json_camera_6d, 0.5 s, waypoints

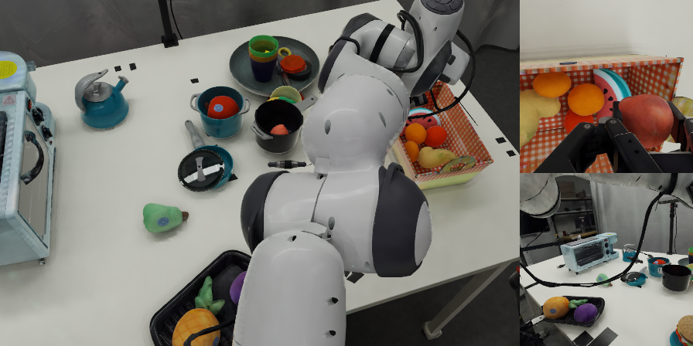R 331 -179 1073, 12 30 95, -23 -92 32, 45. Camera 926, 0 -57 -82
{"arm": {"position": [0.331, -0.179, 1.073], "rotation": [-0.967, 0.251, 0.040, -0.226, -0.920, 0.320], "gripper": 0.045}}

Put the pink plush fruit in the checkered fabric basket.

{"arm": {"position": [0.335, -0.156, 1.123], "rotation": [-0.969, 0.234, 0.077, -0.205, -0.939, 0.276], "gripper": 0.005}}
